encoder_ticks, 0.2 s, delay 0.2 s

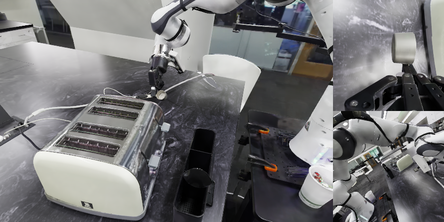R joints -25 43 10 -88 38 103 -29, 634 -23 67, -10 75 -66, 17 66 73, 2. Camera 383 631 464, 23 -79 -57, -95 -30 4
1758,2537,2158,1049,2481,3222,1714,2

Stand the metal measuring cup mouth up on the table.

1735,2643,2184,1138,2509,3198,1653,0
